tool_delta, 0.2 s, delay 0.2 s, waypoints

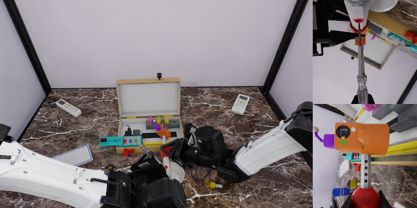R 27 589 451, -77 40 50, 50 86 9, 30. L -26 501 363, 8 24 97, -87 50 -5, 13. Camera 663, -1 65 76, 100 1 0

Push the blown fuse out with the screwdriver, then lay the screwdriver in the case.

R500499500500500499488 L507499503499499500487
